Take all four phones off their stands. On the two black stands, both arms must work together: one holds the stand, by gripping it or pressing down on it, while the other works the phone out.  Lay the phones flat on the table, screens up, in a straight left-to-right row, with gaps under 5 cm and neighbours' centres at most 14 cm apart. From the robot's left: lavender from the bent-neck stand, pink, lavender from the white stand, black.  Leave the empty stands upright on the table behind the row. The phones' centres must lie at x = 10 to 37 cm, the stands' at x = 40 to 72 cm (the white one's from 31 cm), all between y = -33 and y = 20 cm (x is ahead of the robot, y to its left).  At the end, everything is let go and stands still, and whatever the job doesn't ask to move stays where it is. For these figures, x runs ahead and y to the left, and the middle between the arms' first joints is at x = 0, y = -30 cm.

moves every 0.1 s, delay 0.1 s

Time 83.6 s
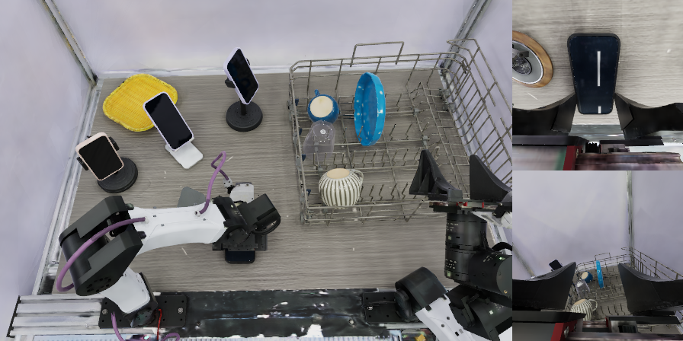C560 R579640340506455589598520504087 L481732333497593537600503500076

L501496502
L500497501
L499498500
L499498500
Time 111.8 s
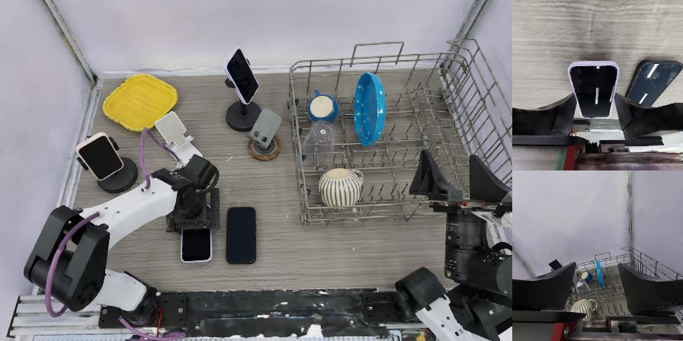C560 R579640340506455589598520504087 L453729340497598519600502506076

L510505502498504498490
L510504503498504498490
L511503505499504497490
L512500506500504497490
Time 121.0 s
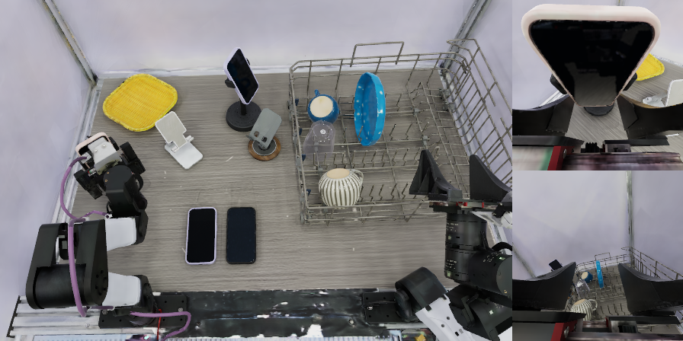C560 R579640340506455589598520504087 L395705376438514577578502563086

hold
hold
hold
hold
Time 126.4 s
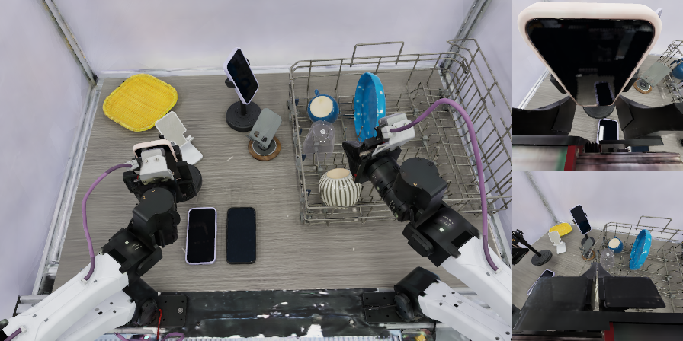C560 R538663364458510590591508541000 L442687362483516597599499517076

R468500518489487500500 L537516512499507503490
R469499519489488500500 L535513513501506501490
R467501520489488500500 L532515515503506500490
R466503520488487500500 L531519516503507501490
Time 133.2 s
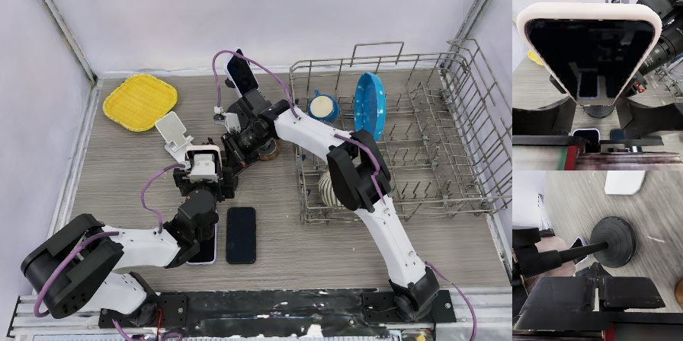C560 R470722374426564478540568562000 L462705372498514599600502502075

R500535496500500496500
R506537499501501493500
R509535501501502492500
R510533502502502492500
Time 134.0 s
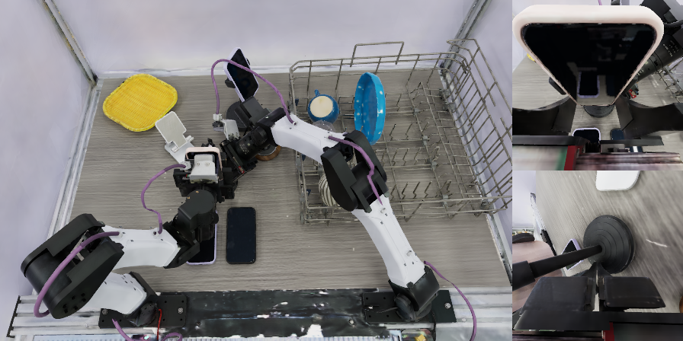C560 R470728374427565479541566562000 L462705372498514599600503501076

R515541500500502489500
R516543500500502488500
R516543500500502488500
R516543500500502488500
R516543500500502488500
R516543499500502488500
R516543500500502488500
R516543500500502488500
R516543500500502488500
R516543500500502488500
R516543500500502488500
R516543499500502488500 L498507495492500502490
R516543500500502488500 L495516489485500505490
R516543500500502488500 L494515485479500505490
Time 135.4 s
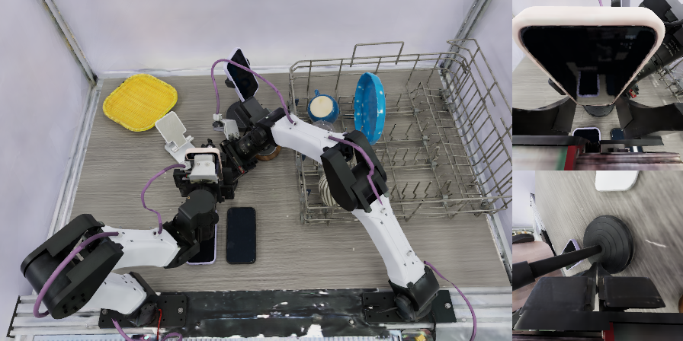C560 R470728374427565479541566562000 L462706371498516599600502502075

R516543499500502488500 L494514483477500505490
R516543499500502488500 L494511482476500505490
R516543500500502488500 L496508481476500504490
R516543500500502488500 L496505481476500504490
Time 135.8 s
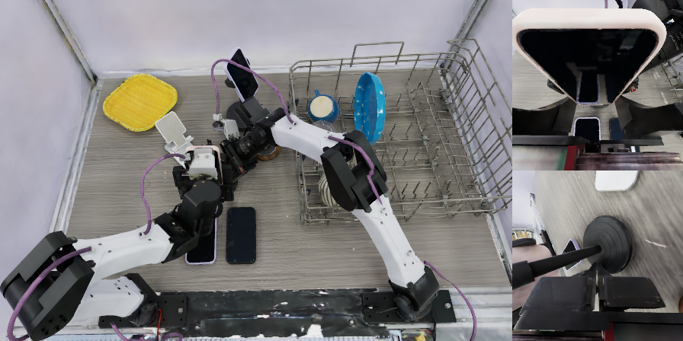C560 R470728374427565479541566562000 L462706369497533595600503502075

R516543500500502488500 L496503481477501503490
R516543500500502488500 L495500480478501503490
R516543500501502488500 L495498480478501502490
R516543500501502488500 L496496479478501502490
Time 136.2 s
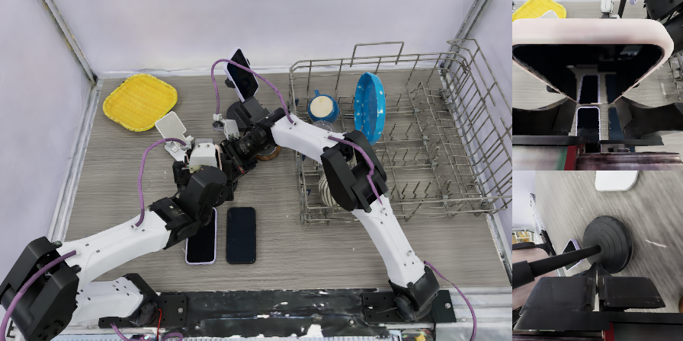C560 R470728374427565479541566562000 L462706366497551586600503502075

R516543500501502488500 L496495479478501502490
R516543500501502488500 L497494480479501501490
R516543500501502488500 L497492481479501501490
R516543500501502488500 L499488486482500500490
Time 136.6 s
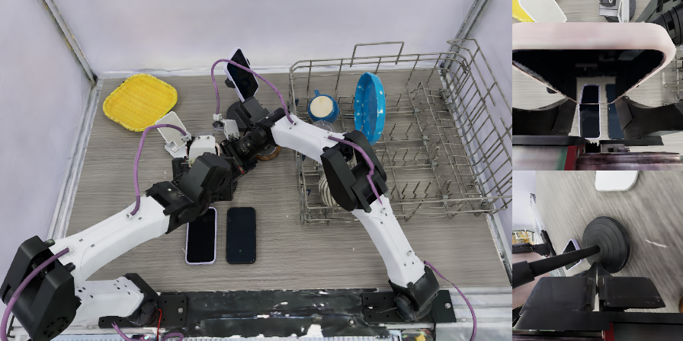C560 R470728374427565479541566562000 L462705362497567574600504502075

R516543500501502488500 L502484490485500499490
R516542500501502488500 L502485494491500498490
R516542500501502488500 L502486496495501498490
R516542500501502488500 L502487498499501497490
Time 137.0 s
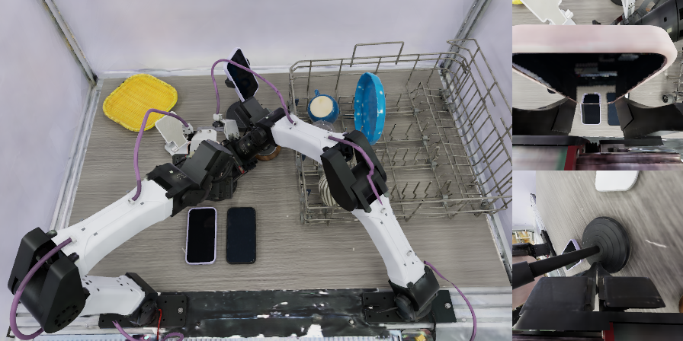C560 R470728374427565479541567562000 L462704360496577563600505501075

R516542500501502488500 L503487499
R516542500501502488500 L503487500
R516542500501502488500 L503487500
R516542500501502488500 L502488501
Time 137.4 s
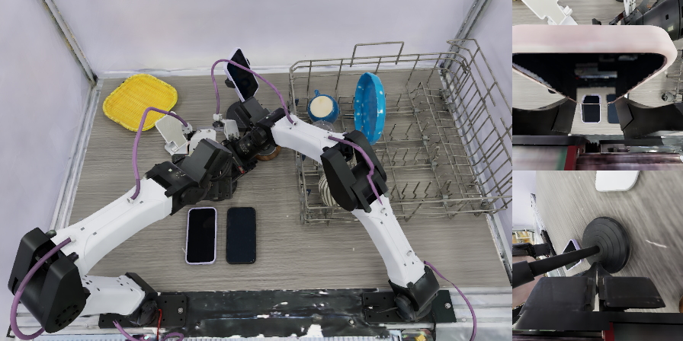C560 R470728374427565479541567562000 L462704359496579562600504501075

R516542500501502488500 L502488502502500498490
R517542500501502488500 L502489503503500498490
R517542501501502487500 L502489505504499498490
R517542501501502487500 L502489506505499498490
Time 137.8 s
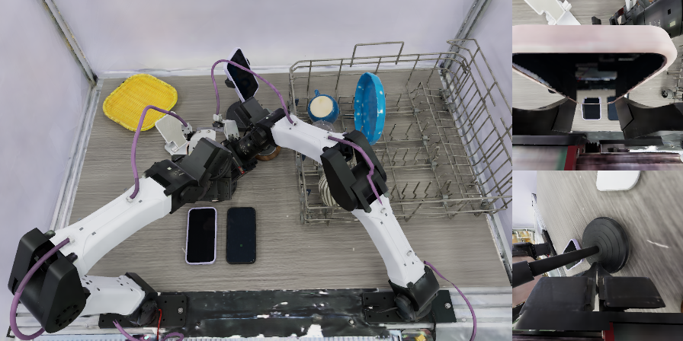C560 R469728374427565478541567562000 L461704358496580560600504500075

R517542501501502487500 L502490507505499498490
R517542501501502487500 L502490507505499498490
R517542501501502487500 L501494504503500499514
R517542501501502487500 L500498501501500500512
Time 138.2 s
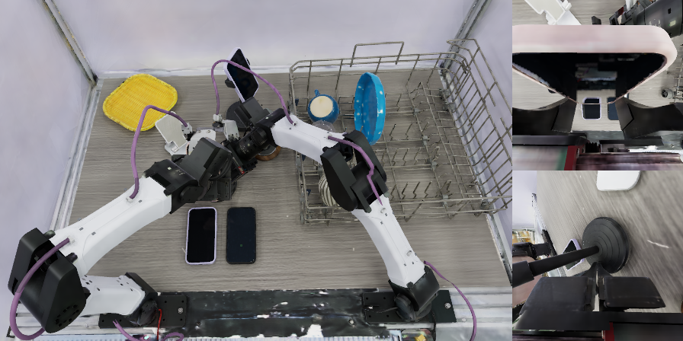C560 R469728374427565478541567562000 L461704358496580559600504500075

R517542501501502487500 L500498501501500500511
R517542501501502487500 L497508499506500502500
R517542501501502487500 L495522497510499505500
R517542501501502487500 L495527496514500506500
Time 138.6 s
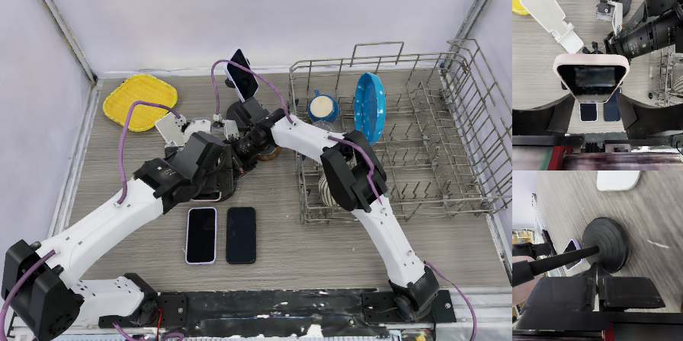C560 R469728374427564478541567562000 L463695360501573568600498501086

R517542501501502487500 L495529494516500506500
R517542501501502487500 L495527497517499506500
R517542501501502487500 L495527498518499506500
R517542501501502487500 L495526498519499506500
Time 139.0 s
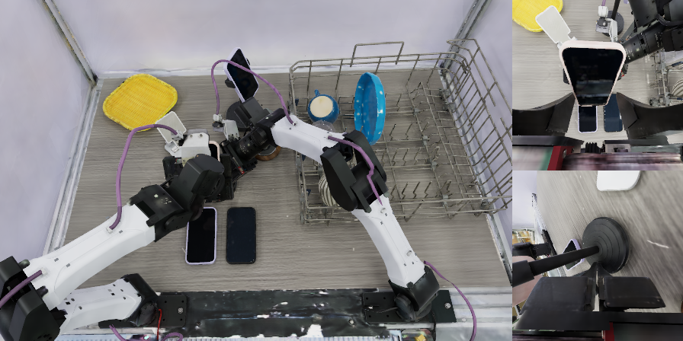C560 R469728374427564478541567562000 L463695359501557582600497501086

R517542501501502487500 L496525498520499506500
R517542501501502487500 L495526497518500507500
R517542501501502487500 L495528497515500508500
R517542501501502487500 L495528496511500508500
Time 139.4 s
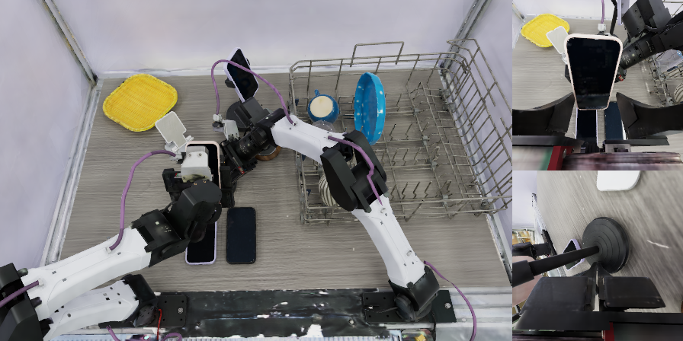C560 R469728374427564478541567562000 L463696359500537593600497501086

R517542501501502487500 L495527497506500508500
R517542501501502487500 L495527496501501508500
R517542501501502487500 L495527496498501508500
R517542501501502487500 L495531494496502509500
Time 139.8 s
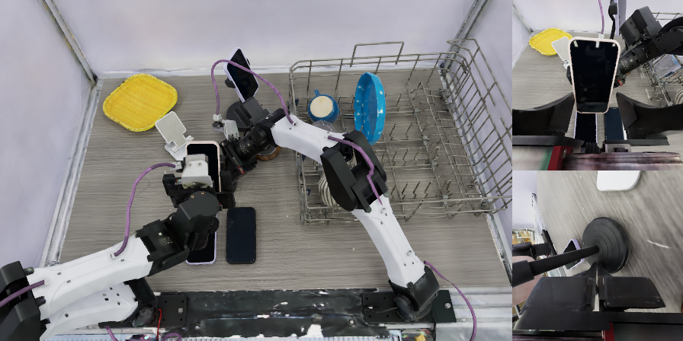C560 R469728374427564478541567562000 L463695359499527596600497502086

R517542501501502487500 L495534493495502509500
R517542501501502487500 L495535493494502510500
R517542501501502487500 L495534493494502510500
R517542501501502487500 L496525495495502508500
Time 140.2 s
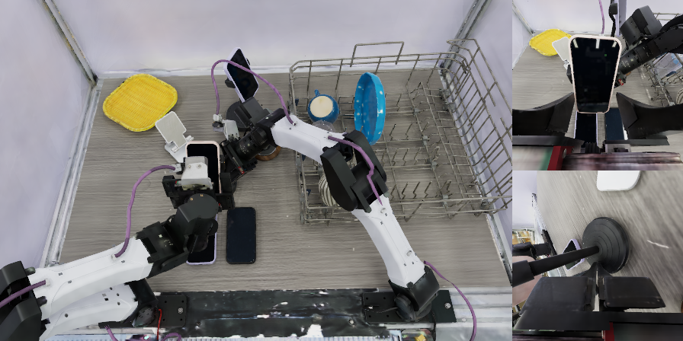C560 R469728374427564478541567562000 L462697359499526596600498502086

R517542501501502487500 L497517496497501505500
R517542501501502487500 L499507498
R517542501501502487500
R517542501501502487500
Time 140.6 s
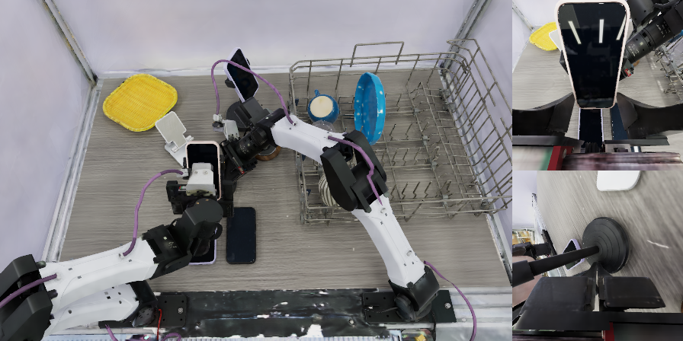C560 R469728374427564478541567562000 L461703358498531595600505501086

R517542501501502487500
R517542501501502487500 L500499500500500499460
R517542501501502487500 L500499500500500499460
R517542501501502487500 L500499500500500499460
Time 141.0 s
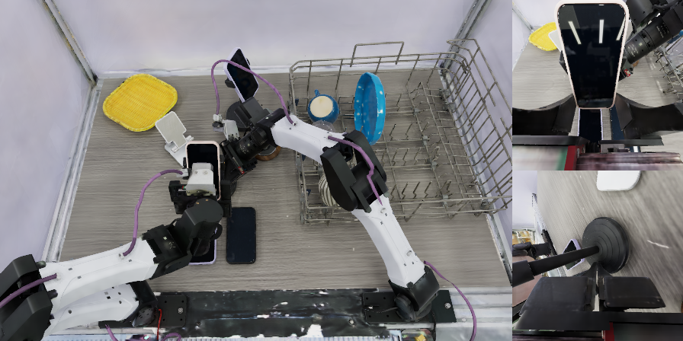C560 R469728374427564478541567562000 L461703358498531595600505501075

R517542501501502487500 L500499500500500499460
R517542501501502487500 L500499500500500499460
R517542501501502487500
R517542501501502487500
R517542501501502487500 L499501496495500501490
R517542501501503487500 L497502493490500502490
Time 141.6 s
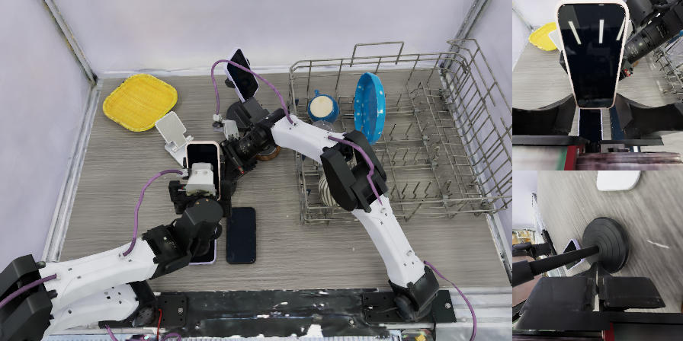C560 R469728374427564478541567562000 L461703357498531595600505501076

R517542501501503487500 L497500490484499502490
R517542501502502487500 L497499488481499502490
R517542502502502487500 L497498487479499502490
R517542502502502487500 L498497487478499502490
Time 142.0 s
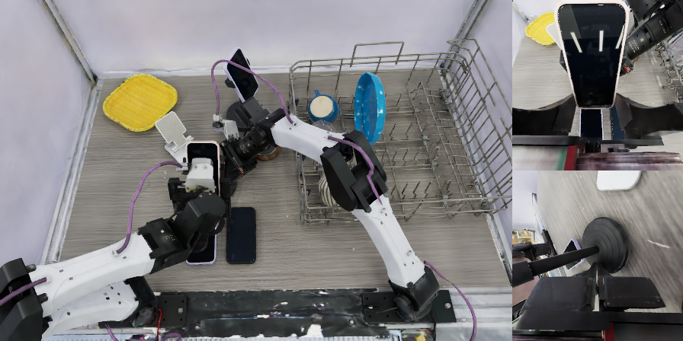C560 R469728374427564478541567562000 L461702356498541591600506500076

R517542502502502487500 L498496487478498502490
R517542502502503487500 L499495487478498501490
R517542502502503487500 L499494487478499501490
R517542502502503487500 L499493488478499501490
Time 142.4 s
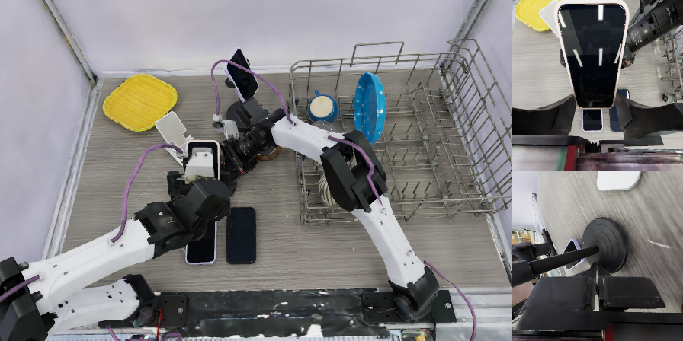C560 R469728374427564478540567562000 L461699353497557582600506500076

R517542502502502487500 L499492488478499501490
R517542502502502487500 L500492487478499500490
R517542502502502487500 L500491487478499500490
R517542502502503487500 L500490488478499501490
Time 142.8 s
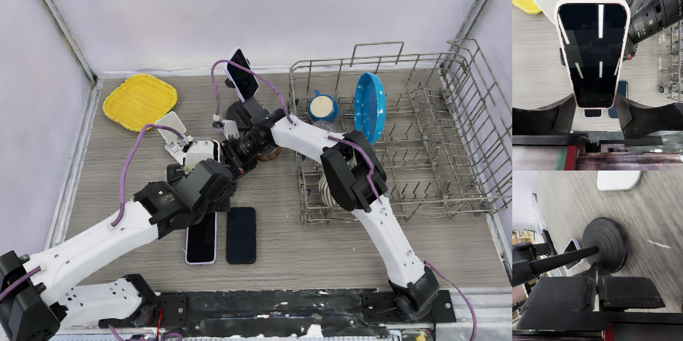C560 R469728374427564478540567562000 L461697351496572570600506500076

R517542502502503487500 L500489488478499501490
R517542502502502487500 L500488488478500501490
R517542502502502487500 L498488489478500501490
R517542502502502487500 L496488490478499502490
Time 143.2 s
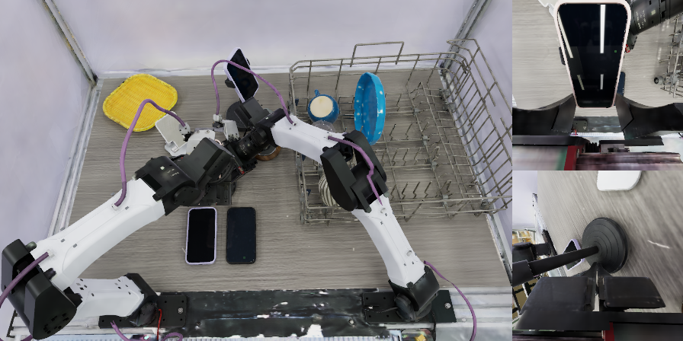C560 R469728374427564478540568562000 L463694349497584555600503499076

R518543502502503486500 L494486490478499503490
R519542501501503486500 L487487490478498506490
R518542501501503486500 L492484492479499505490
R518542501501503486500 L494482493480500504490
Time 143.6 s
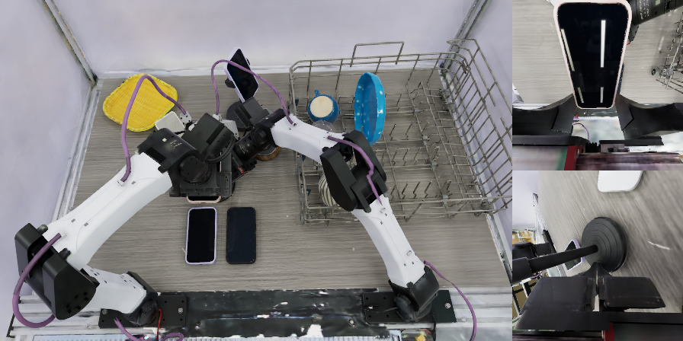C560 R469728374426564478540568562000 L463690348497593537600503500075

R518542501502503486500 L494481490485500503490
R519542501501503486500 L494482485490500503490
R519542501501503486500 L493481480494501502490
R518542501501503486500 L494478480497500502490
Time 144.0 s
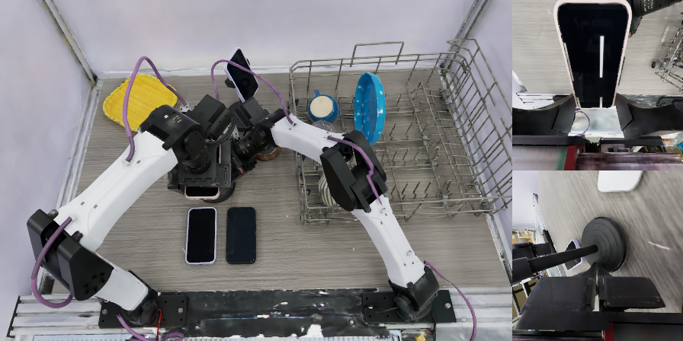C560 R469728374426564478540568562000 L463685347496597526600504501075

R519542501501503486500 L497481485
R519542501501503486500 L498484490
R519542501501503486500 L497489494
R518542501501503486500 L497491496
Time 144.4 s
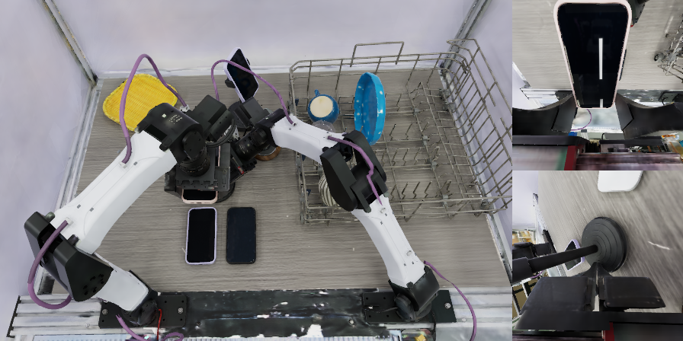C560 R469728374426564478540568562000 L463682344495597523600505499075

R518542501501503486500 L498491498
R518542501501503486500 L498491498
R519542501501503486500 L498492499
R519542501502503486500 L498495499
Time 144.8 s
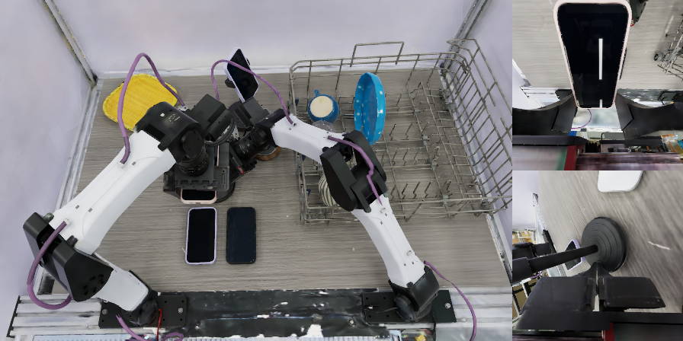C560 R469728374426564478540568562000 L463681343495597523600505500075

R518542501501503486500 L499498499
R519542501501503486500
R519542501502503486500
R518542501502503486500
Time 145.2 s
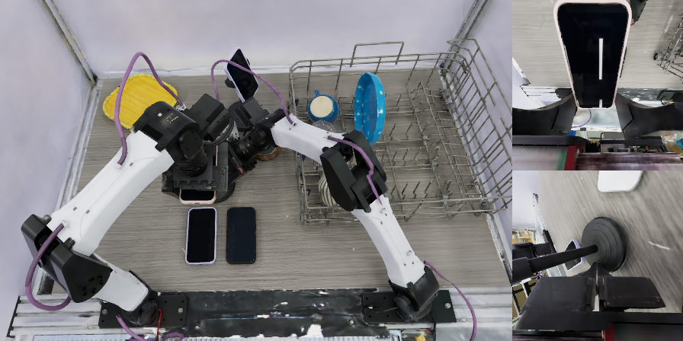C560 R469728374426564478540568562000 L462680343495597523600505501075

R518542501501503486500
R519542501501503486500
R519542501502503486500
R519542501501503486500
R518542501501503486500
R518542501502503486500
R519542501502503486500 L497500488
R518542501501503486500 L494500474501501499490
R515534501501502489500 L484507465
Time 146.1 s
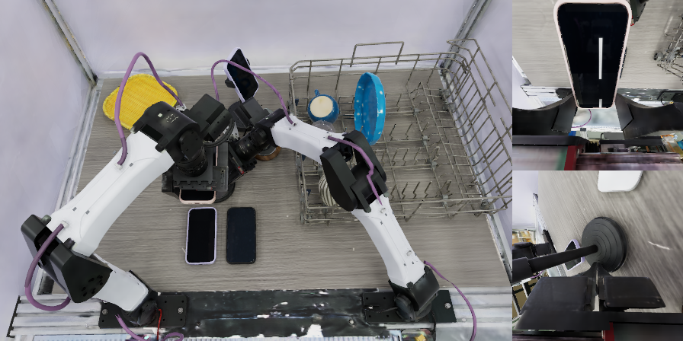C560 R469728374426564478540568562000 L462680342495597524600505500075

R512526501501502491500 L474517462500500499490
R509521500501501493500 L472523469
R506515500500501495500 L474531478500499501490
R503508500500501497500 L477537487
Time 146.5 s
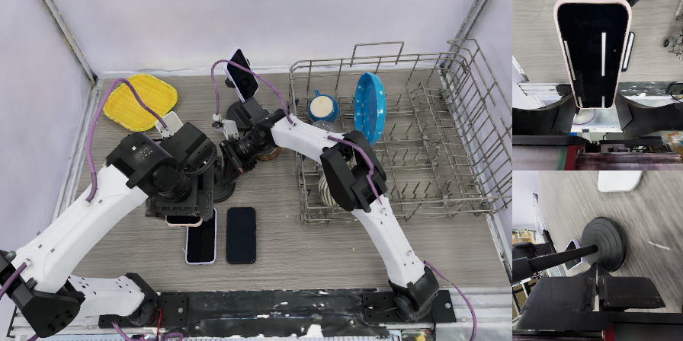C560 R469728374426564478540568562000 L455682330498596527600503499075

R500502500500500499500 L476543490
R500501500 L483533496
R501496500 L484533502499500500490
R501491501 L484536506
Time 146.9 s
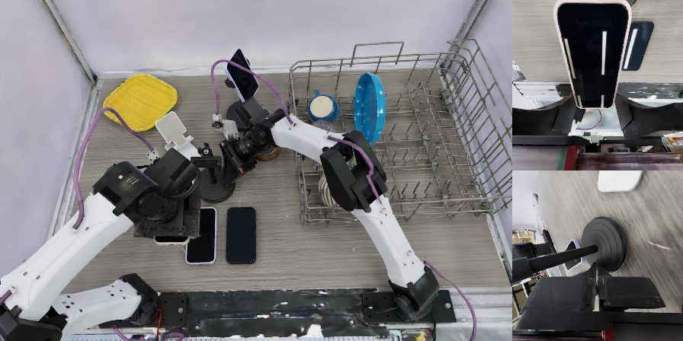C560 R469728374426564478540568562000 L448691324497596527600503501075

R501485501 L479546506497502500490
R500485501 L485536502497503499490
R504479504 L487534504496505497490
R509475505503500501500 L487535507496505497490
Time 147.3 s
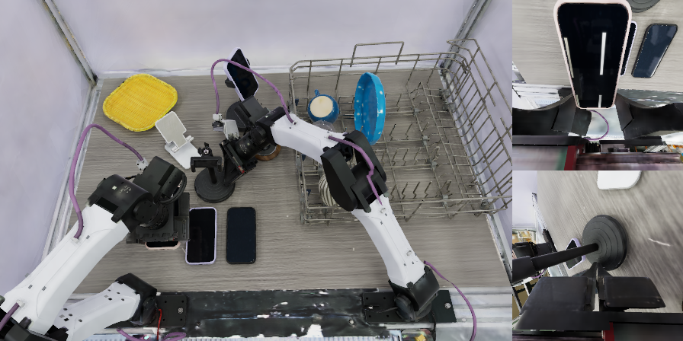C560 R470727373428565477542568561000 L441701325494596526600505505075

R514469508504500502500 L481543507495504497490
R510469508505500503500 L485535504495505498490
R516458513510501504500 L490536504497506496490
R519446516515502506500 L493539505498507495490
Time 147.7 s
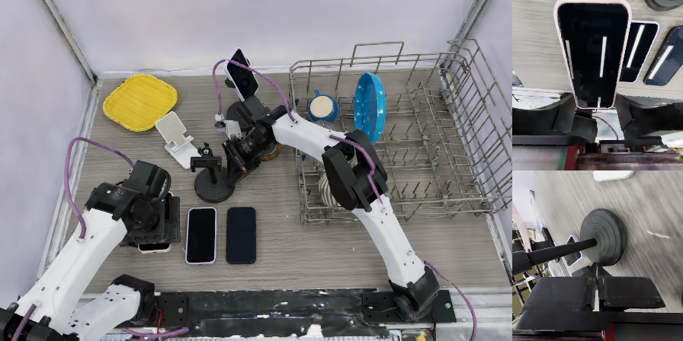C560 R472728373429566476543568560000 L434710326493597523600505507075

R519442515517501507500 L493541503497506495490
R516440519523502509500 L495542501497505496490
R512444524528503510500 L500541502499505496490
R513447526530505511500 L503537502504505495490
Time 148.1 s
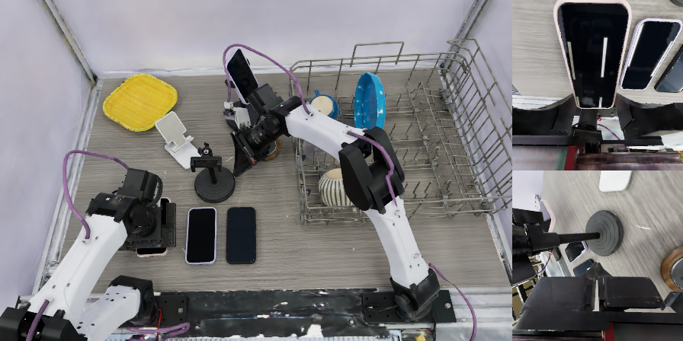C560 R478717376426566484542563565000 L430720327494597522600504506075

R513443532532505512500 L504533501509504494490
R509448531528504511500 L505523502509504494490
R511444533527504511500 L505516503508503495490
R513444531525504510500 L506513504504503495490
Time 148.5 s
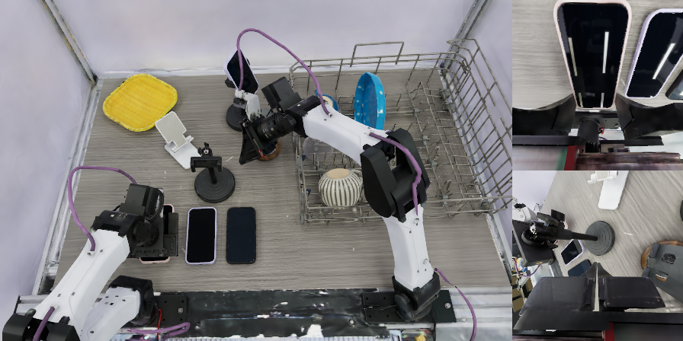C560 R482708382421561500541552575000 L430728326496596529600503504075

R517442530524504510500 L505515501501503496490
R514448524520503509500 L504516498499502497490
R516445525521503509500 L504515497494502497490
R515447522521503509500 L504514498491502498490
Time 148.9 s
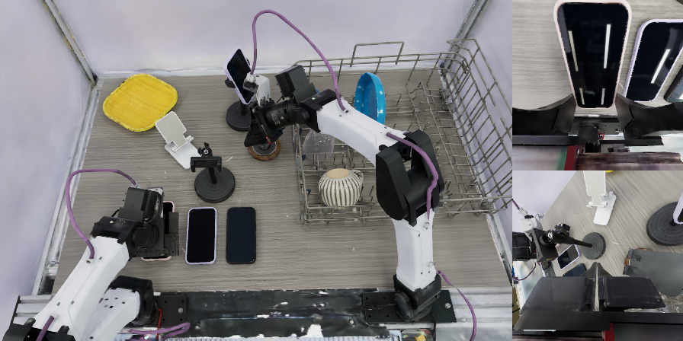C560 R485699389417555512540544580000 L430729327497594533600502503075

R516447520520503508500 L504515497489502498490
R515448519520503508500 L505511499490502498490
R513449517519502508500 L505505503495502497490
R511454514517501507500 L506501506499502496490
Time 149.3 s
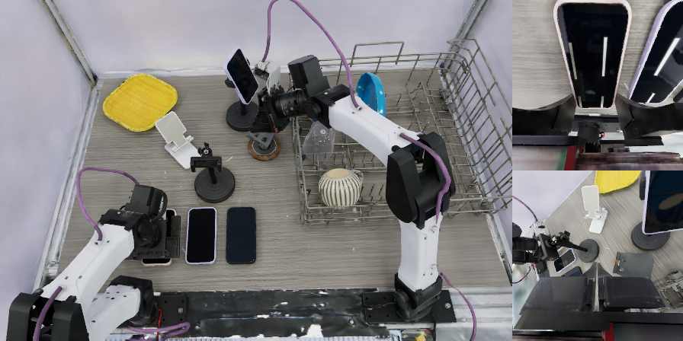C560 R489692395415549520541537583000 L430733325495598521600504503075

R509459511515501506500 L506500506501502496490
R508462508514501506500 L505501504500502496490
R507462507513500506500 L505501503500502496490
R507461506513500506500 L505501502500502496490
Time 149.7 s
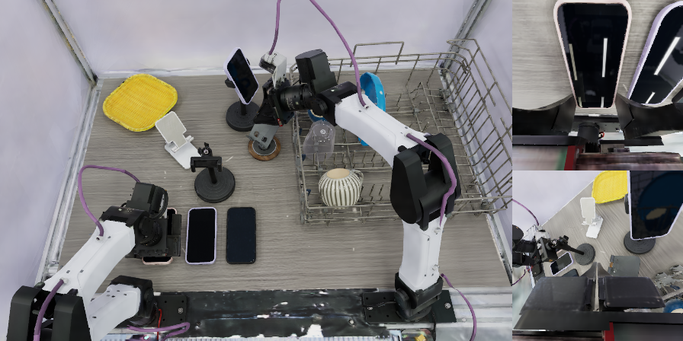C560 R491688398415546525542533585000 L430733326496598521600504503075

R507461506513500506500 L504501502
R507460505513500506500 L502501500
R505462504513499505500
R504464502512499505500
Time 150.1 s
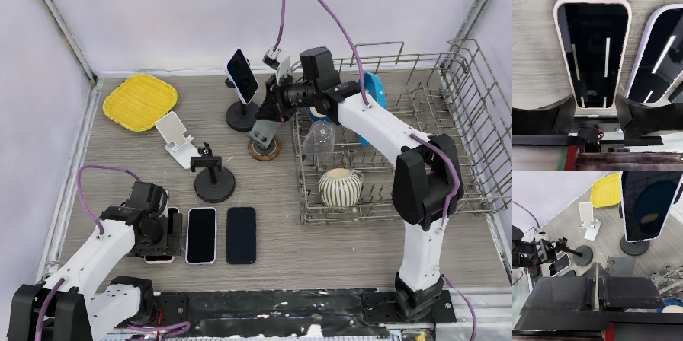C560 R492686400414543527543530585000 L431733327499598521600501501075

R503467501511499505500
R503469500510499505500
R503469500509499504500
R503470499509499504500
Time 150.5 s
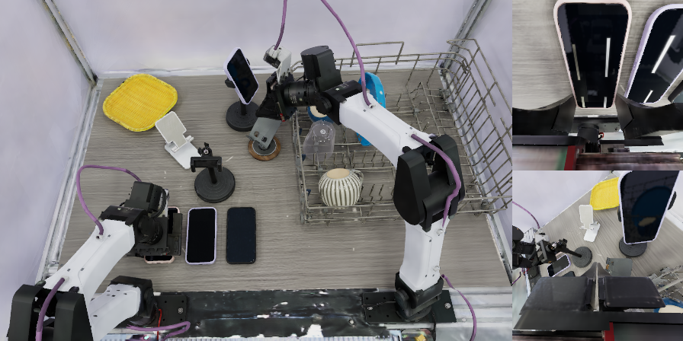C560 R493684400414542528542529586000 L431733327500598521600500501075

R503471499508499504500
R501479499506499503500
R500491500503499502500
R499504500
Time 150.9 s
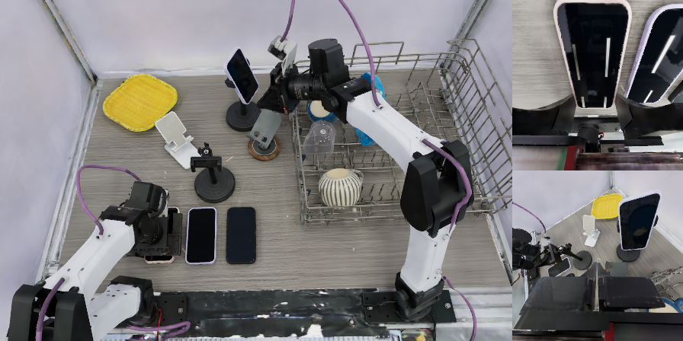C560 R494675400412536531541523588000 L431733327500598521600500501075

R499510501
R500510501497500499500
R500509501
R500508501
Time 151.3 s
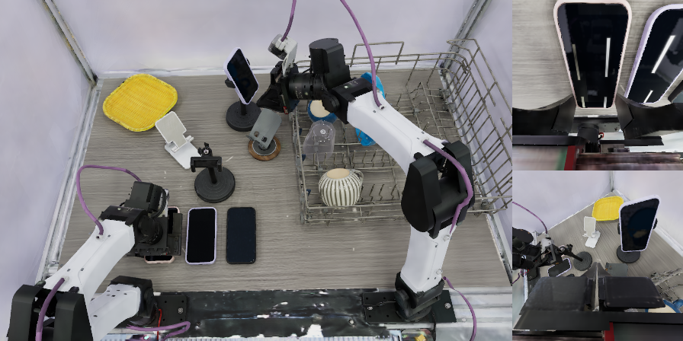C560 R493675400411535531540523589000 L431733327500598521600500501075

R500508501
R500508501
R500508501
R500507501
R500505500
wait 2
